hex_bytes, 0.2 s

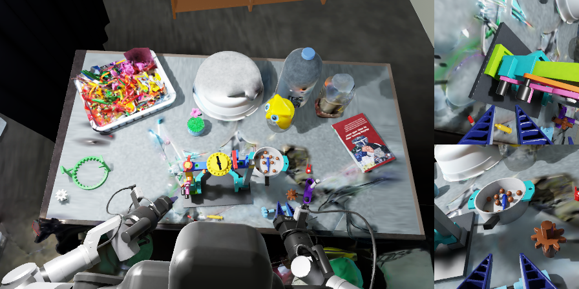R 268 1233 305, -13 40 91, 96 27 2, 31. L -134 1211 312, 43 67 60, 57 -72 40, 24. Camera 1326, 2 91 40, 100 -2 0

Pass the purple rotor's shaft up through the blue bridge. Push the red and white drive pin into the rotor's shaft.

853972810759880740B1F7E37DB8139187EB7B4CC3
